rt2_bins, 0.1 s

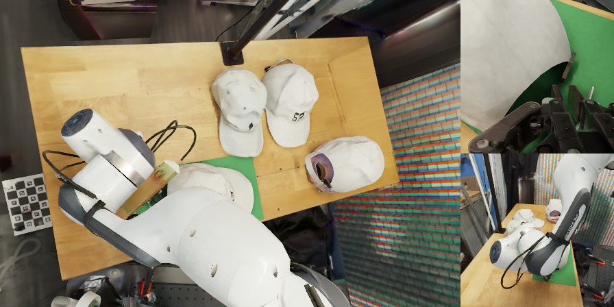R 394 159 22, -32 -60 -73, -79 59 -14, 11. Camera 383 292 886, 19 -35 -92, 15 -91 38

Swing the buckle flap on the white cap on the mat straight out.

0 126 127 128 128 127 128 194
